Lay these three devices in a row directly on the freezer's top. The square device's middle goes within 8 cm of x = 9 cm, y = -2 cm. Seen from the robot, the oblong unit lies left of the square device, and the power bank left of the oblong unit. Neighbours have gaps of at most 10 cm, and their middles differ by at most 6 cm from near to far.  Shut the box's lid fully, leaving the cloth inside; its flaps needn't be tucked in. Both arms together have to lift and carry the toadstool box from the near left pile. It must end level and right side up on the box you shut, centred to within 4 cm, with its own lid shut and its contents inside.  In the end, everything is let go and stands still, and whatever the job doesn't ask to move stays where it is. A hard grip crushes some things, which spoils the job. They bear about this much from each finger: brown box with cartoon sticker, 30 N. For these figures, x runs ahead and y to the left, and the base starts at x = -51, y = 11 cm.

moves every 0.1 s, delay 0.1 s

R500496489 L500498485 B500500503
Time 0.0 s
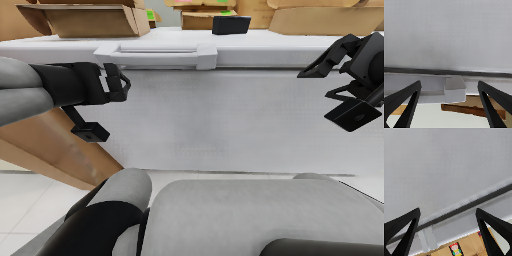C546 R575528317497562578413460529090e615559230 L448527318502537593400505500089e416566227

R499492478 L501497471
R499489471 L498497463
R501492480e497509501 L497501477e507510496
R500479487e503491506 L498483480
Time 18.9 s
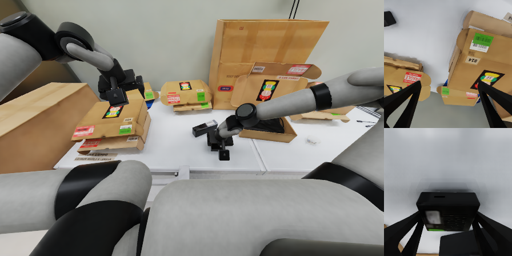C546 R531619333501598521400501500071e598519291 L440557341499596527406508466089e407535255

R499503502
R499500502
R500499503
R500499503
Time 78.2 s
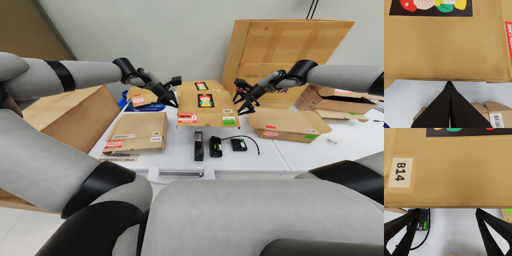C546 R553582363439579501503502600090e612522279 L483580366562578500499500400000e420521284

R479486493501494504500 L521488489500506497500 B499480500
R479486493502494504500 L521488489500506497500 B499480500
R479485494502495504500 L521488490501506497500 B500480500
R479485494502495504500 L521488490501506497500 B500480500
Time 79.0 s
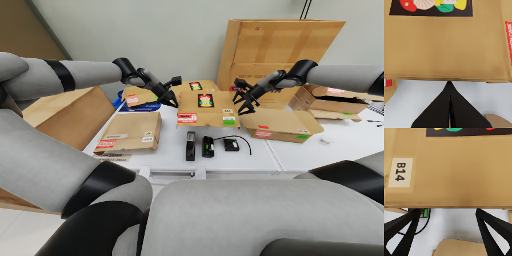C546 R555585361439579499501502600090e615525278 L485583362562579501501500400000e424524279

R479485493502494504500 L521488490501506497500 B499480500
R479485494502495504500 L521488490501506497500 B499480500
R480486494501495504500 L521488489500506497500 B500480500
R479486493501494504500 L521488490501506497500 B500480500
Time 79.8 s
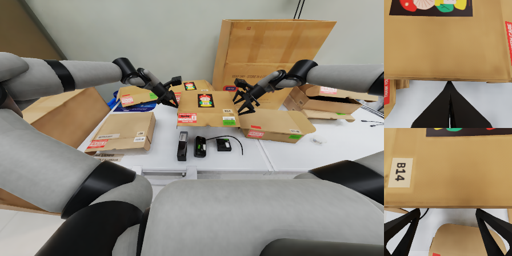C546 R553583361439579500502502600090e613524277 L483581363562579500500500400000e421522280

R479486493501494504500 L521488490501506497500 B499480500
R479485493501494504500 L521488490501506497500 B499480500
R479485494502494504500 L521488490501506497500 B499480500
R479486494502494504500 L521488490501506497500 B500480500
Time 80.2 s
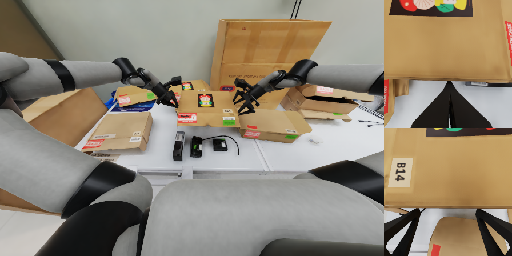C546 R555584364439579500502502600090e614525281 L485583366562579500500500400000e423523283

R479486494502494504500 L521489490501506497500 B500481500
R479486494501494504500 L521488490501506497500 B500481500
R479485494501494504500 L521488489500507497500 B500481500
R479486493501495504500 L521488489500507497500 B499481500
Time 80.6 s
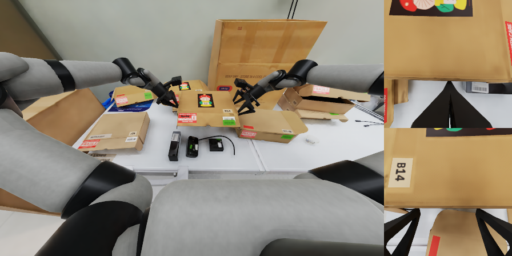C547 R551583360439579499501502600090e611524277 L481581361562579501502500400000e420522277

R479486493501495504500 L521488489500507497500 B499480500
R479486493501495504500 L521488489500507497500 B499480500
R480485492501494504500 L521488489500506497500 B500480500
R479485492501494504500 L521488489501507497500 B500480500
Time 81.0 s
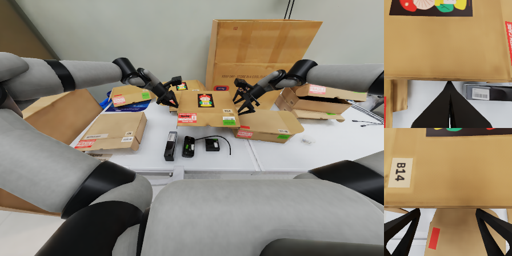C546 R551578360439580501504502600090e609518275 L481576362562579500499500400000e418517280

R479486493501495504500 L521488490501507497500 B500481500
R480486493501495504500 L521489489500506497500 B500481500
R480485493501495504500 L521488489500507497500 B499481500
R479485493501495504500 L521488489501507497500 B499481500
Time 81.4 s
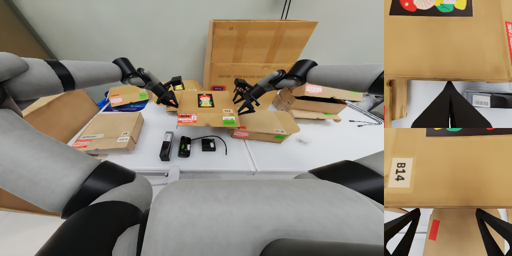C546 R554579360439580500503502600090e613520276 L484577362562579500500500400000e422518280

R479486493501495504500 L521489489501506497500 B499480500
R480486493501495504500 L521488489500507497500 B499480500
R479486493501494504500 L521488490500507497500 B500480500
R479485493501494504500 L521488489500507497500 B500480500
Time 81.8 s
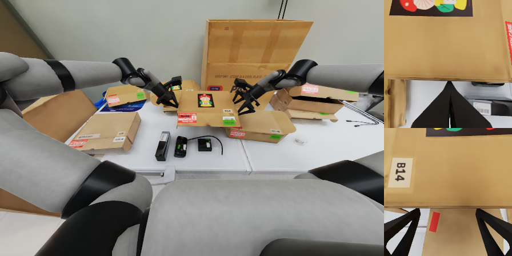C546 R552584362439580499501502600090e612524279 L482582363562579501501500400000e421523280

R479485493502495504500 L521488489501506496500 B500481500
R480485493502495504500 L521488490501506496500 B500481500
R480485493501495504500 L521488490501506497500 B500481500
R479486493501494504500 L521489490500507497500 B499481500
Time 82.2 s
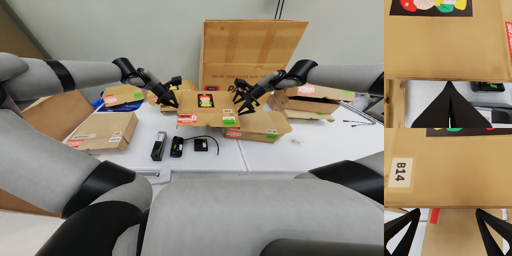C546 R555584362439579500502502600090e615525279 L485582364562578500500500400000e423523281

R479486494501494504500 L521489490501507497500 B499480500
R480486494502495504500 L521488490501506497500 B499480500
R480486493502495504500 L521489490501506497500 B499480500
R479486493501494504500 L521489490501506497500 B500480500
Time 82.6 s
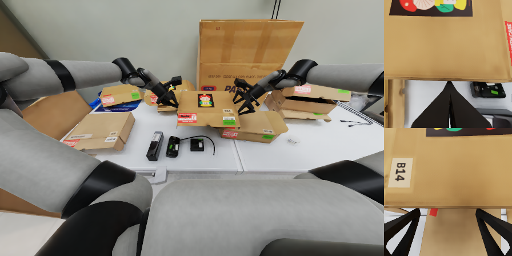C546 R554584359439579501503502600090e613525275 L484582362562578500499500400000e421523280

R479486493501494504500 L521488490500506497500 B500481500
R479486494501494504500 L521488490500507497500 B500481500
R479486493501495504500 L521488490500506497500 B500481500
R479486493501495504500 L521488490501506497500 B500481500
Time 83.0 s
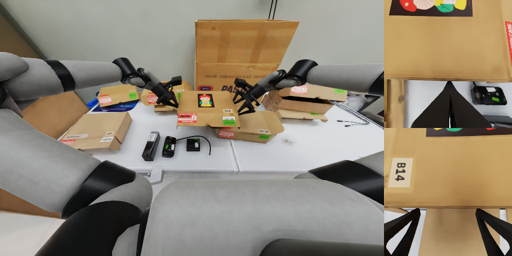C546 R551584356439579500502502600090e611524273 L481582358562579500500500400000e419523275

R479486493501495504500 L521489489501506497500 B499480500
R479486493501494504500 L521489489500506497500 B499480500
R479486493501494504500 L521488489500507497500 B499480500
R479486493501495504500 L521488489500507497500 B499480500
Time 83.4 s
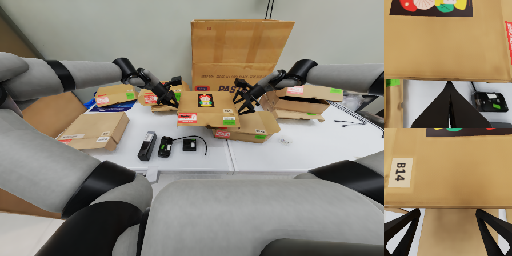C546 R550584361439580499501502600090e610525278 L480582362562579501501501400000e418523279

R479486493501495504500 L521488489500507497500 B500481500
R479486493501495504500 L521488489500507497500 B500481500
R479486493501494504500 L521488489500507497500 B500481499
R479486493501494504500 L521488489500507497500 B500481500
